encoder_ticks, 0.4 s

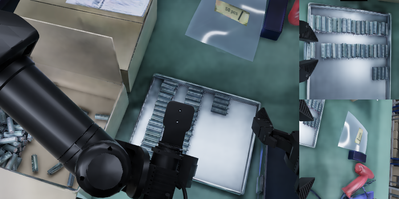R joints 3 -14 -8 -146 -33 83 -10, 480 -221 161, 79 15 -59, 19 -98 0, 108. L joints 87 159 56 -128 146 -27 72, 341 -20 58, 32 0 -95, -3 -100 -1, 39. Camera 131 -21 783, 43 12 -89, 27 -96 0
2077,1887,1954,392,1673,2987,1937,108,3041,3862,2689,597,3706,1737,2865,39

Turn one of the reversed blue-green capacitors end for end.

2077,1887,1954,392,1673,2987,1937,108,2911,3906,2656,684,3701,2157,2740,28
